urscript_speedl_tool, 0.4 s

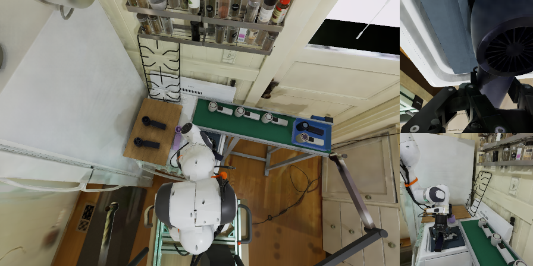R 74 1096 212, 44 87 -22, 44 1 90, 39. Camera 1152, -1 95 31, 100 1 0

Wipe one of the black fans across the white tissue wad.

speedl(in_tool([0.003, 0.041, -0.005, 0.01, -0.16, 0.00]), a=5)
rq_move(255)
